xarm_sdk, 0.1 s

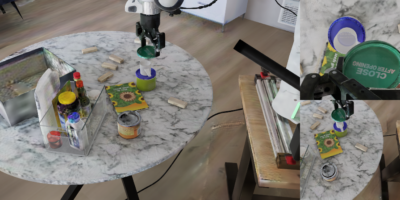R 541 -105 187, 0 -1 -100, -70 71 -1, 82. Camera 425 992 814, 8 -78 -62, -99 -10 -1
arm.set_servo_cartesian([540.9, -105.2, 187.2, -179.4, -0.4, -135.2])
arm.set_gripper_position(789)

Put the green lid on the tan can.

arm.set_servo_cartesian([548.3, -65.8, 191.2, -180.1, 0.1, -132.4])
arm.set_gripper_position(406)
